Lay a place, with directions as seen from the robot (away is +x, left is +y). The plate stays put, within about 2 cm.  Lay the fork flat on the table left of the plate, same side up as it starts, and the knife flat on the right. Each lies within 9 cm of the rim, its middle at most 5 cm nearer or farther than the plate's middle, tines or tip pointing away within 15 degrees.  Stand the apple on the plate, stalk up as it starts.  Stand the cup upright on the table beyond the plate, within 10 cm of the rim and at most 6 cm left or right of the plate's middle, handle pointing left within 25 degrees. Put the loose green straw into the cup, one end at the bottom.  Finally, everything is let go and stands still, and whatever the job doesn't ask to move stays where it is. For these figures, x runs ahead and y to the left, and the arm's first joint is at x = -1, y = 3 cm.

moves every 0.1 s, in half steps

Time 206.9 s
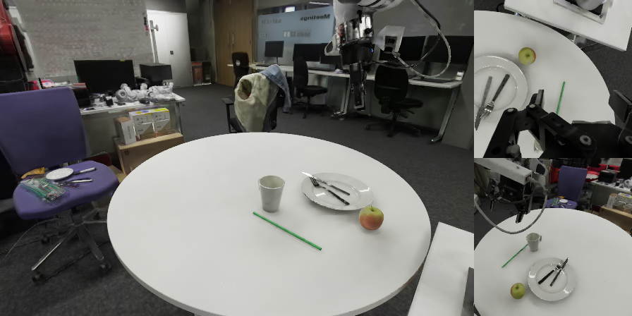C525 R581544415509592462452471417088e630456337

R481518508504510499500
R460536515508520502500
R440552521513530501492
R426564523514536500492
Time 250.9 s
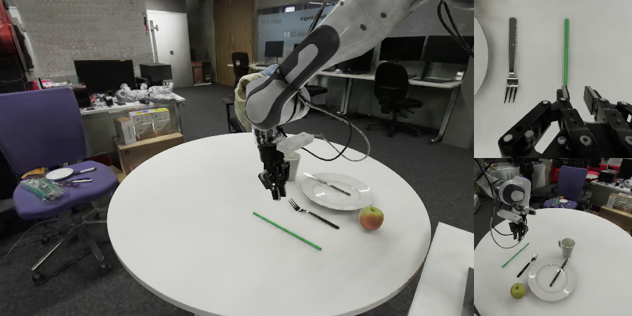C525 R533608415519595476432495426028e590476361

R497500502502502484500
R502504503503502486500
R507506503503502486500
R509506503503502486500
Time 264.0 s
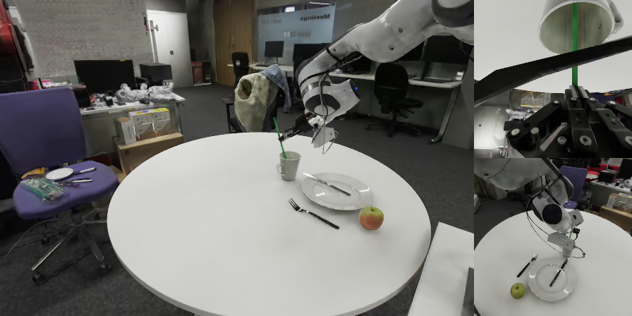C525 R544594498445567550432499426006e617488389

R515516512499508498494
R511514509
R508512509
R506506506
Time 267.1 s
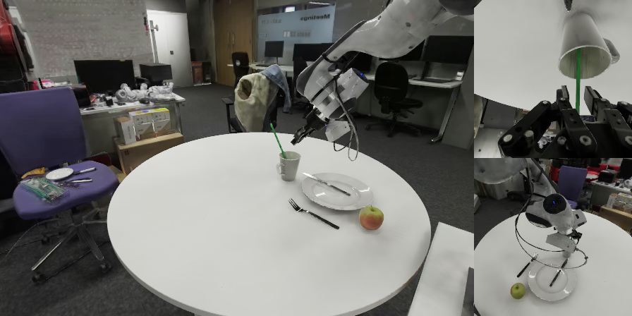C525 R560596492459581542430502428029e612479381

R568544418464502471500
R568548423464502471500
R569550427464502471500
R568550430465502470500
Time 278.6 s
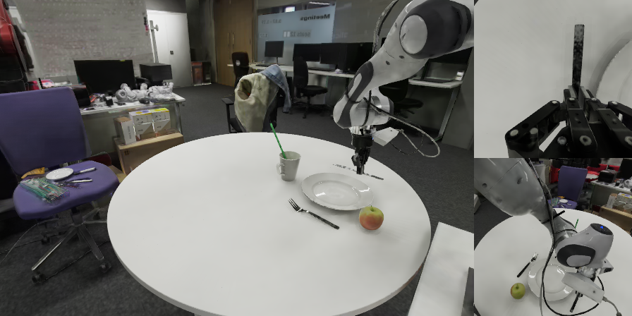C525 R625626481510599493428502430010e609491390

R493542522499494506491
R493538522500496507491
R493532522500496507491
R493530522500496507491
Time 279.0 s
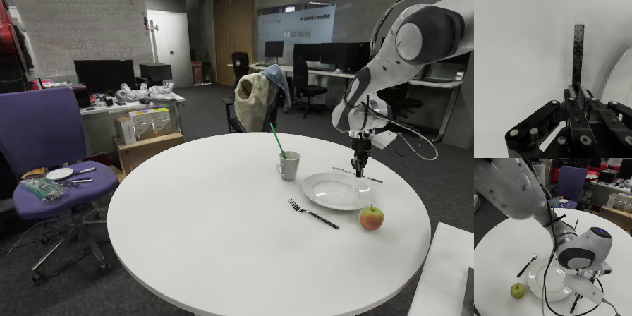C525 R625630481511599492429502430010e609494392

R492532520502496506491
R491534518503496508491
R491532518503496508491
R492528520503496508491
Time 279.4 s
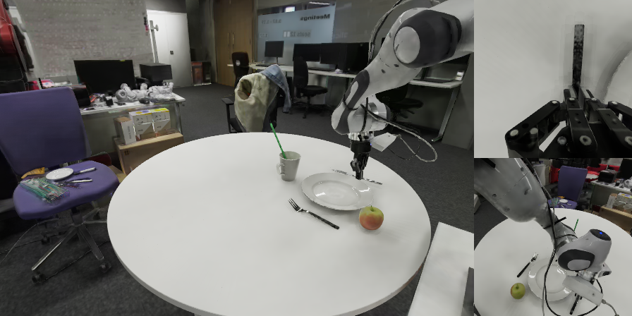C525 R625632481511599491429502430010e609496393

R493522522503496508491
R491518523503496508491
R490518521503496508491
R490518521503496508491
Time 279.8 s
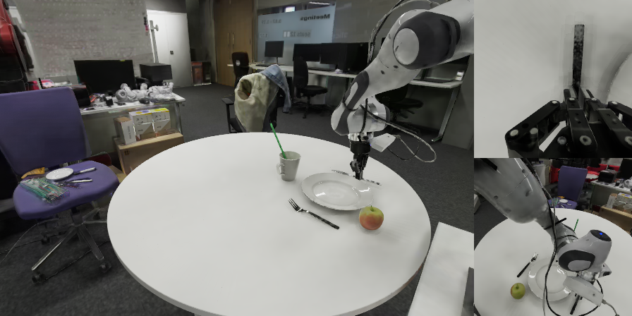C525 R625633482511599491429501429010e609496393

R492516517503498508491
R496512512502500506491
R497508507
R497502502
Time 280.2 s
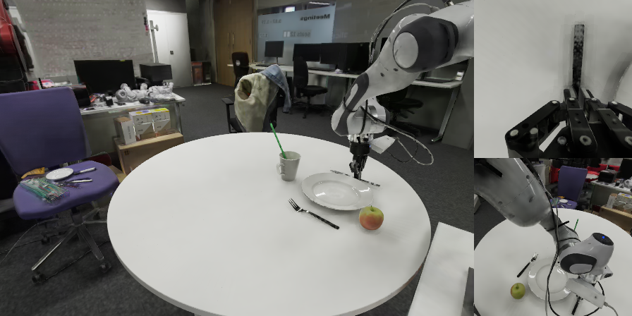C525 R625635484508599492430500429010e610498395

R496498501
R496496498
R498496497
R499498496
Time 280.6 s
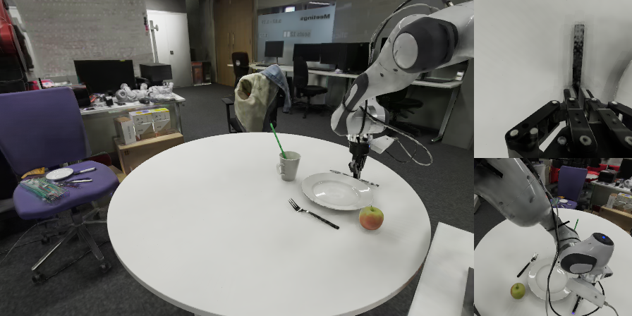C525 R624635484507599492430500429010e610499395

R499498496
R499498496
R499498496
R499498496
R499498496
R499498496500500500514
R499498496500500500512
R499498496500500500512
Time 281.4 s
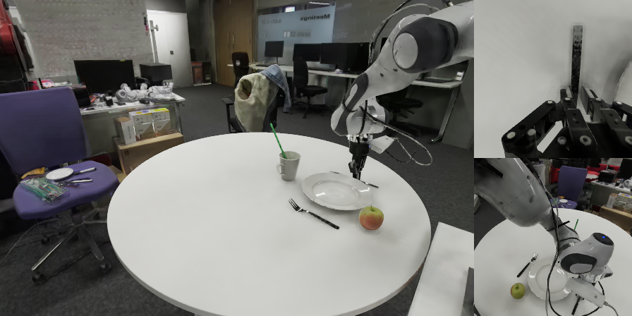C525 R624635484507599492430500429021e610499395

R501498497
R502498496
R502498496
R502498496
R502498496
R501496497
R502496499
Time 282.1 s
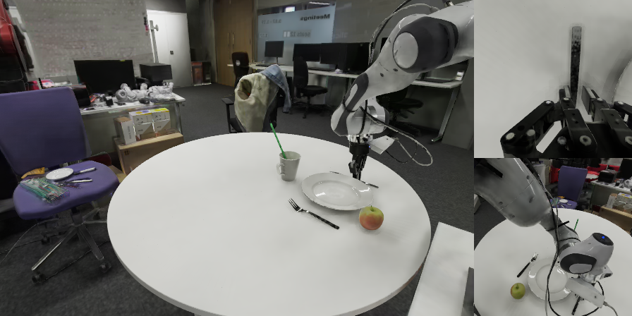C525 R624635484507599492430499429022e610498395

hold
R498464501
R495430503
R489388491501498502511
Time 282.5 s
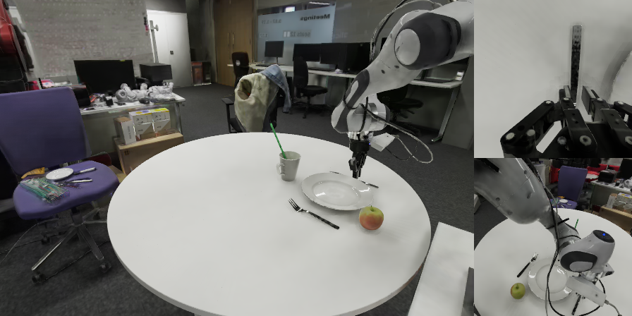C525 R624630485507600494430501429023e610495393

R481358472501498502511
R478364442498498501515
R479382418496498501506
R481414400494498499511
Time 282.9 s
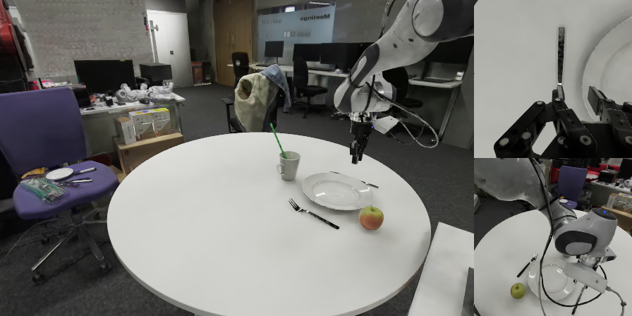C525 R619612481504600497430500428039e611483383

R485438392496500498506
R486458389496500498514
R487468391501502497509
R487476395503502498514
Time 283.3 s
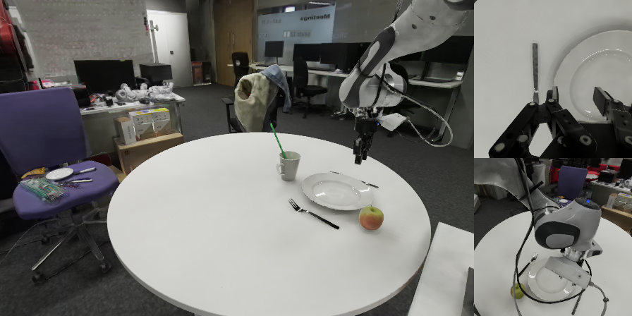C525 R616606468502600495431498428053e612473374

R488482397503500498506
R487486398503500498512
R488488400505500497506
R487492402505502497511
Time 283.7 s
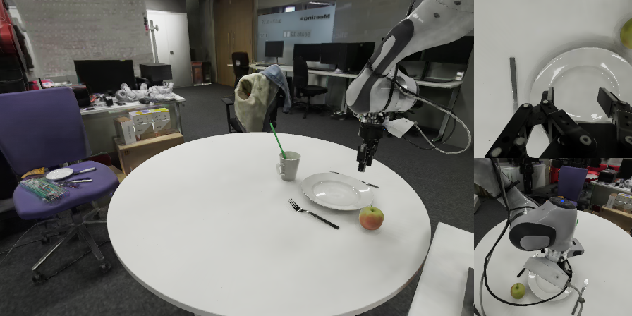C525 R612606451501600496431498427064e616466363

R487496405506502498506
R488498407506500498510
R487500410506500498505
R487502410504500499509
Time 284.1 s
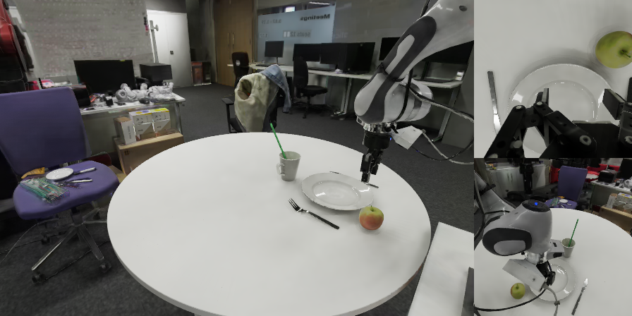C525 R609608436501600497432498427076e620462355

R487504412
R493498442
R494498451506502498504
R494498458506502498505
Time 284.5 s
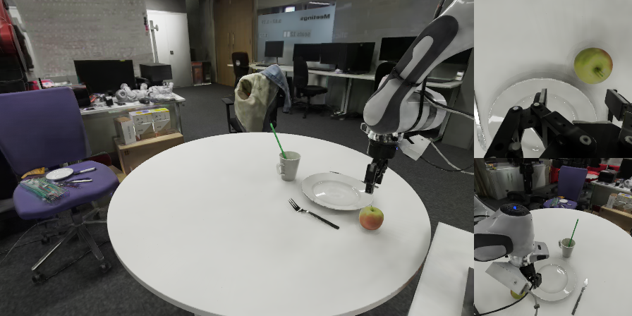C525 R607610425500600497432498427080e623459350

R493500461506502498500
R495496475
R495496482
R495494489
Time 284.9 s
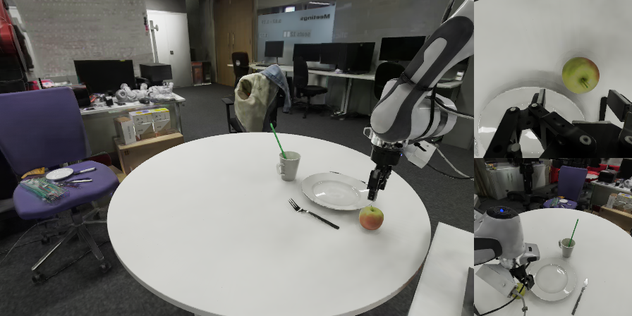C525 R606611417500600498432498427084e625458347

R496494491
R496496493
R494494494
R493494497
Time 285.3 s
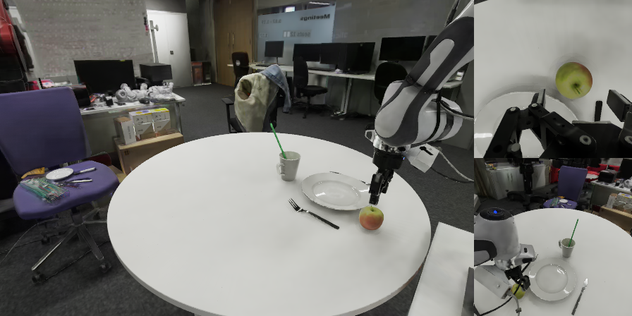C525 R606612413500600498432498427084e626458346

R493494497
R494494499
R496494505
R497492509
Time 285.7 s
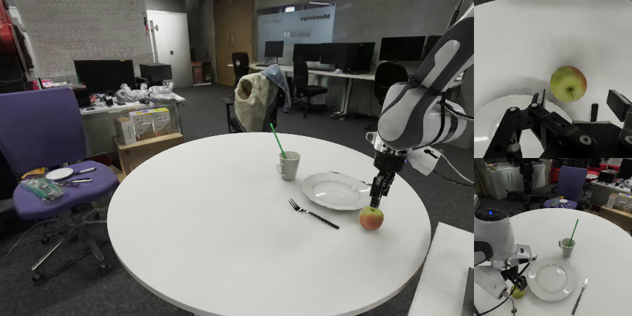C525 R605613411500600498432498427084e627458345

R497492517
R498490518
R498490518
R498490518
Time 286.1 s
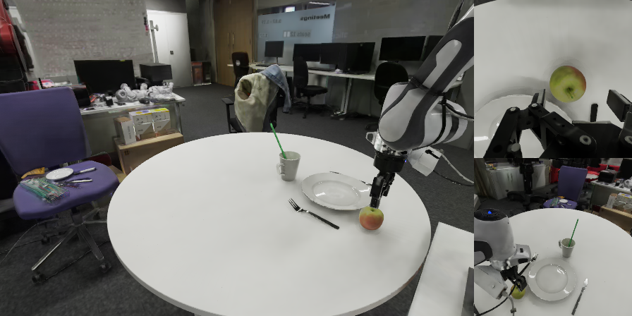C525 R605612411500600498431499427084e627457345

R498492518
R500494517
R502496513
R504500509
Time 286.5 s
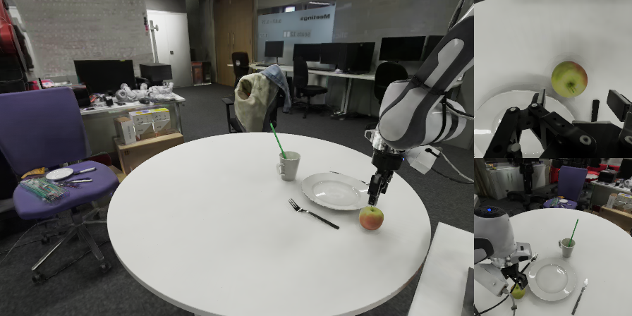C525 R604611412500600500431500427084e627457344

R506502506
R506502501
R506504501
R504504499
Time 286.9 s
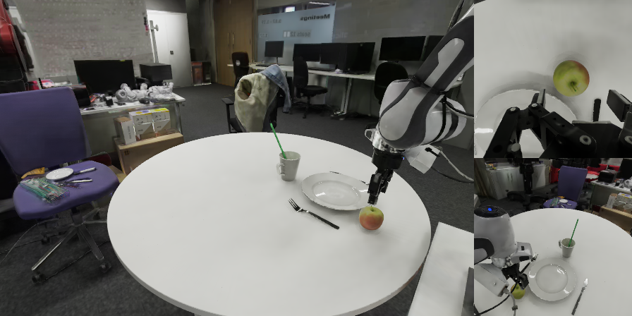C525 R605611413500600500431500428084e627457344

R502504499
R502504499
hold
hold
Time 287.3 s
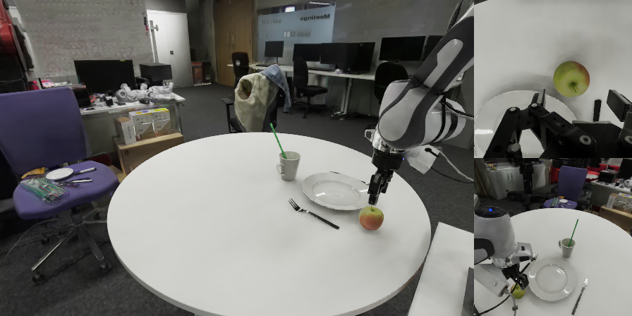C525 R605612413501600500431500428084e627457345

hold
hold
hold
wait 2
R496528498501498502500
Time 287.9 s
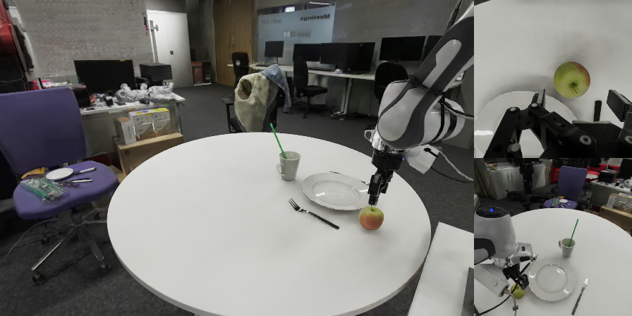C525 R605612413501600499431500428084e626458345

R493550497
R492554498
R494562502
R497560507
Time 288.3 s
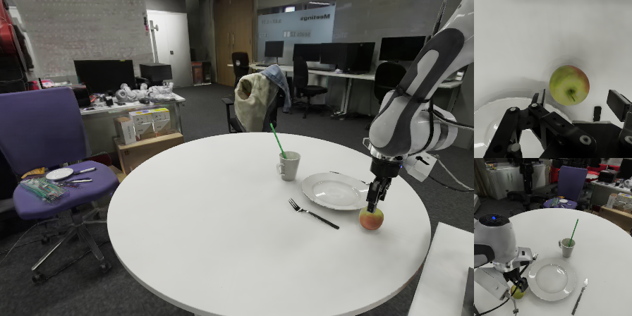C525 R604618411500600498431498427084e620460350

R499556510
R503550512
R507540514
R510532515
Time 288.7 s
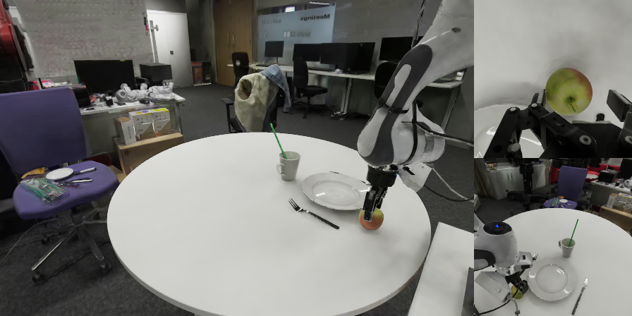C525 R603625411500600497432498427084e614463357

R510526515
R509522513506500501500
R508520512506500501500
R508518512507500500500
